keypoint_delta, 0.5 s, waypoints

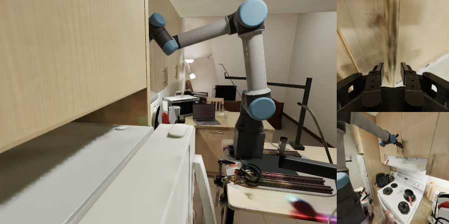R -225 -17 1154, -61 57 54, 66 -1 75, 27. Camera 883, 0 26 97, 100 0 0

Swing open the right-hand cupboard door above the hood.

R552501508497500496503500503
